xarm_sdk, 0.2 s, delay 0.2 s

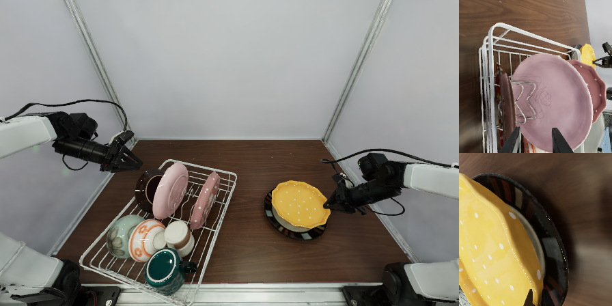R 245 -336 71, 20 52 -83, -19 -81 -55, 5. L 315 309 202, 20 -76 -62, -24 -65 72, 26. Camera -87 6 582, 77 0 -63, 0 -100 0
right.set_servo_cartesian([244.7, -335.9, 70.6, -146.5, -3.8, -15.5])
right.set_gripper_position(44)
left.set_servo_cartesian([315.0, 308.6, 202.2, 130.5, -18.1, -0.1])
left.set_gripper_position(240)

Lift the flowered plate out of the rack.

right.set_servo_cartesian([240.1, -326.2, 74.8, -142.5, -1.7, -15.3])
right.set_gripper_position(0)
left.set_servo_cartesian([300.8, 330.1, 184.0, 122.3, -15.5, 6.4])
left.set_gripper_position(239)
